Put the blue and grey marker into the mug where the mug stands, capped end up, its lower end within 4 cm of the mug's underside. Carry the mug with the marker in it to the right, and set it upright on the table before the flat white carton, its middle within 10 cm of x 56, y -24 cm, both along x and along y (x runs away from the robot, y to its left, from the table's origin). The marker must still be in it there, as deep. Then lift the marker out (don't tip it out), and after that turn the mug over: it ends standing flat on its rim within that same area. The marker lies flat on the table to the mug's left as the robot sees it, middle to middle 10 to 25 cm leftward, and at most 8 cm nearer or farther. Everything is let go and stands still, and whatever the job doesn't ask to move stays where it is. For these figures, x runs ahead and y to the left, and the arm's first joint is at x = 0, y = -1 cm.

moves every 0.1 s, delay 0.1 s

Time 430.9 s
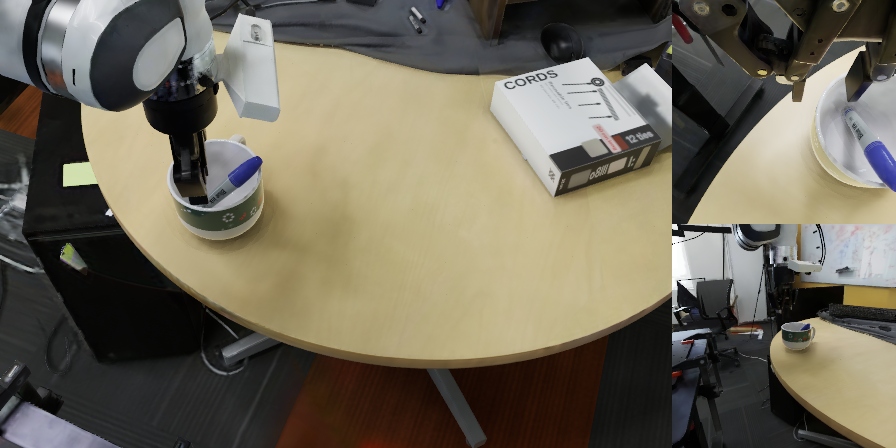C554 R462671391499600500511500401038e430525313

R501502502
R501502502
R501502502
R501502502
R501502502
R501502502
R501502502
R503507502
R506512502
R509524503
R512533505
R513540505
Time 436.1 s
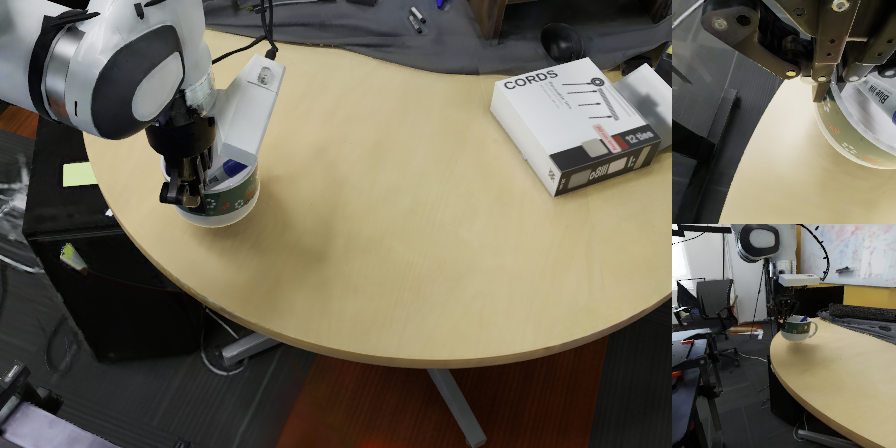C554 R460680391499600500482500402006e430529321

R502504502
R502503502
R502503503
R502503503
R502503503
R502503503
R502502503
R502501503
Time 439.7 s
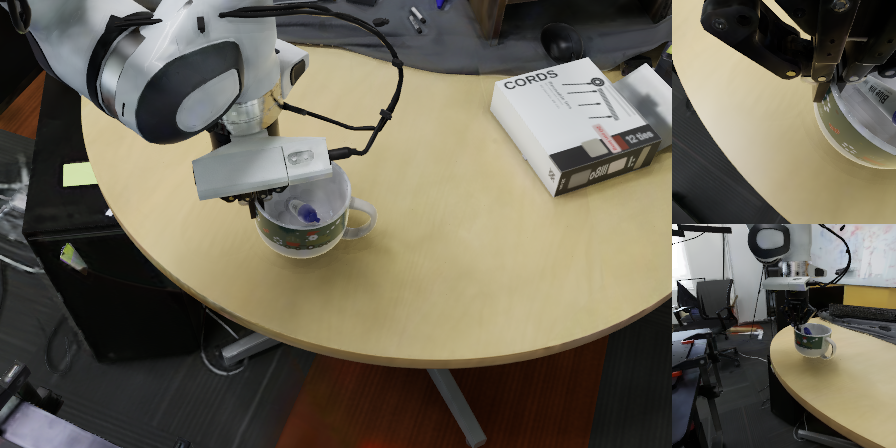C554 R478682391500600502402501481006e431532326

R520502504498529501493
R521502504498529501493
R522502504497529501493
R523502505497529501493
R523502505497529500493
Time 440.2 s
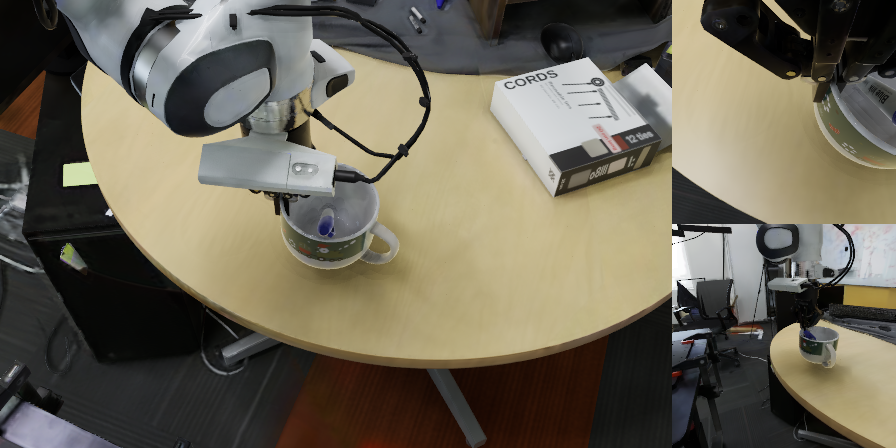C554 R488682392500600502402500520006e433535329

R524502505498529500493
R525503504498529500493
R525503503498529501493
R527503502497529501493
R528503502497529501493
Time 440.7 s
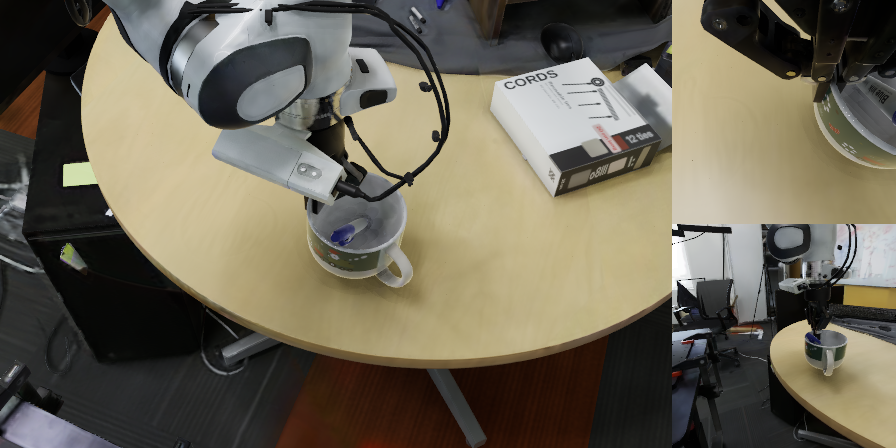C554 R497683393501600502415500552006e435539333

R530503501498529501493
R530503501498528501493
R531504500498528501493
R532504499498529502493
R532504498498528502493
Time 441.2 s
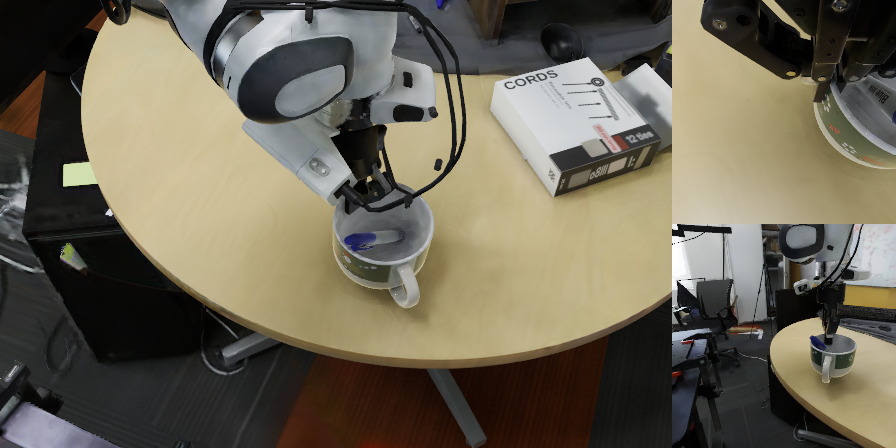C554 R509683394501600502438499578006e437543336

R532505498498528502493
R526508498497522501493
R520510499497518501493
R511513500497511501493
R504514500498507501493
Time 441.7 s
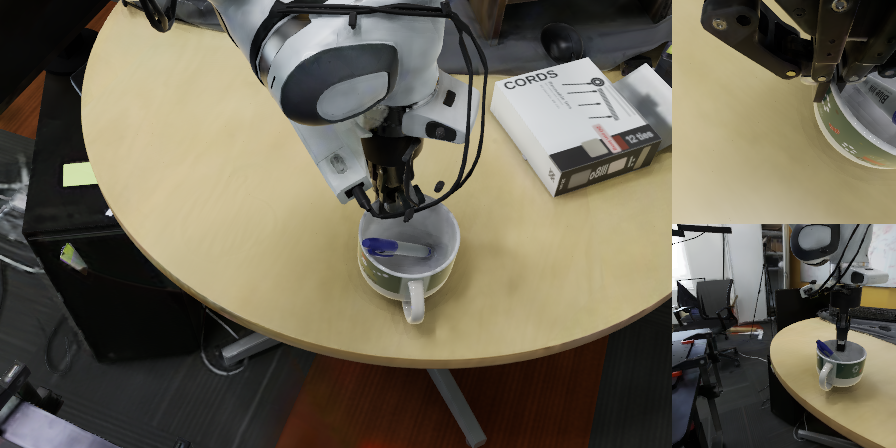C554 R518685393501600502458499591006e440547339

R501512500498504502493
R500509500498503502493
R500505500498502501493
R499504499498502502493
R498504499498502502493
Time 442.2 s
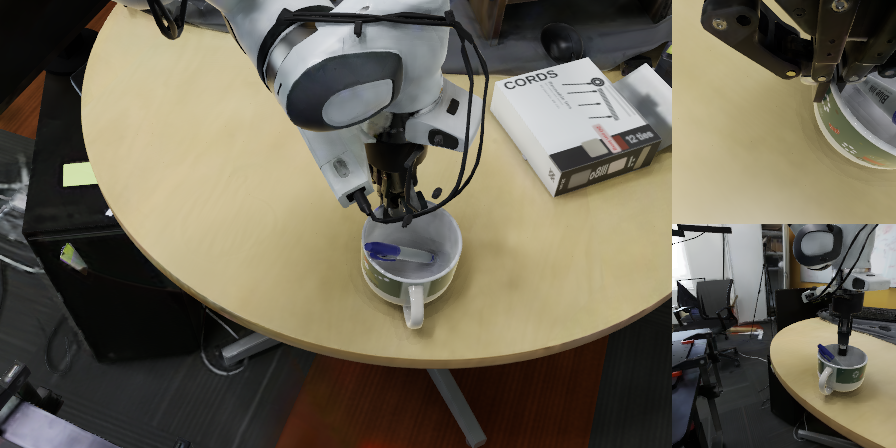C554 R519688393501600501461500592006e441550341

R498504499498502502493
R498505499498502502533
R498505498498502501533
R498505498498501501532
R498505497499501500522
R499498497499500500512
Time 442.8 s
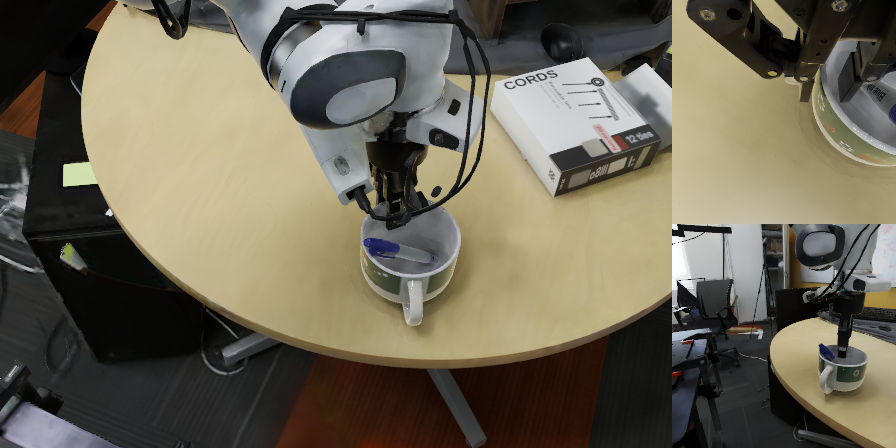C554 R519689394500600500462500593032e441551341

R499491498
R501475498
R502460497
R506450493
R508446489
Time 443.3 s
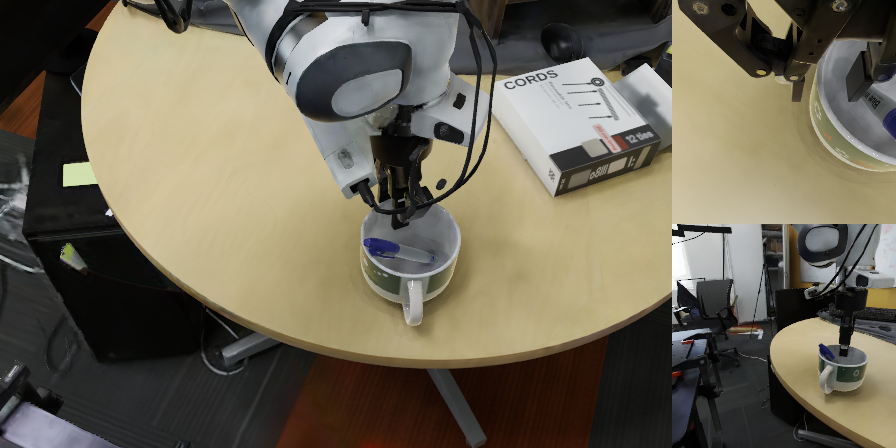C554 R521683394500600500463500593039e441549340

R508455487
R508466485
R503479488
R499489490
R496494492
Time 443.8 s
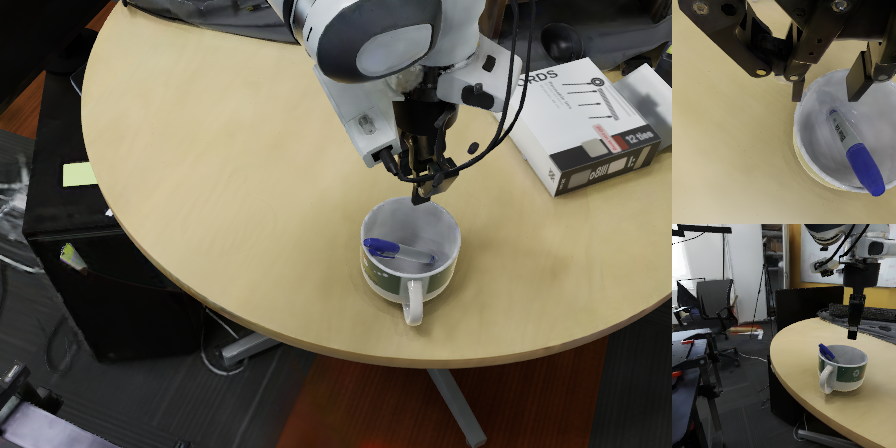C554 R525672392500600501464499593039e441544336

R496496493
R496496493
R496496494
R495496495
R496496498
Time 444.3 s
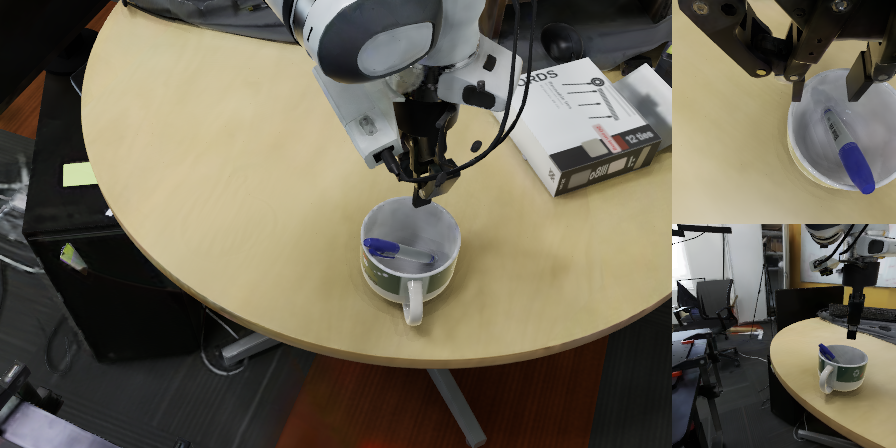C554 R525671390500600499462501593039e440543335

R497497499
R498499501
R499501502
R500502502
R501502502
